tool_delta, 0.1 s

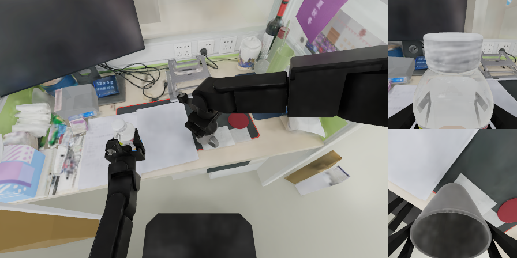R 36 511 307, 1 100 -1, 61 0 80, 84. L -219 493 273, -15 1 99, 99 -2 15, 55. Base. Camera 629, 0 86 50, 100 0 0

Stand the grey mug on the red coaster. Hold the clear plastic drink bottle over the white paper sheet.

R497513499501501503460 L500523498493500500460 B500500500
